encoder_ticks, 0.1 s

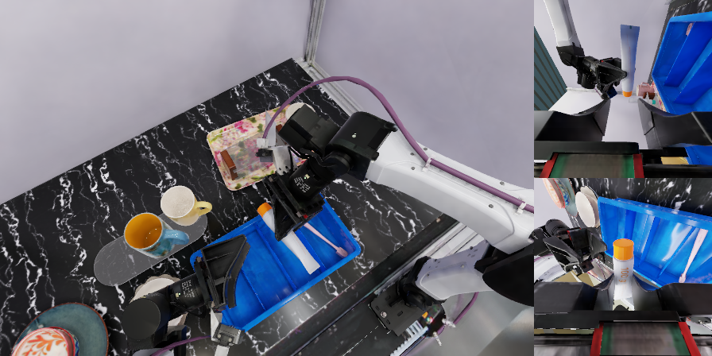R joints 18 91 82 -64 -35 22, 256 -107 205, 5 62 -78, 4 -78 -62, 30. L joints -31 104 37 77 69 77, 270 -23 208, -17 -98 7, -6 -6 -100, 56. Camera 153 2 757, 35 -24 -91, -56 -83 0
2251,3086,2984,1315,1649,2298,30,1694,3227,2473,2922,2832,2923,56

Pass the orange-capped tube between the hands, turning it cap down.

2245,3067,2978,1309,1593,2288,0,1670,3239,2508,2891,2797,2940,56
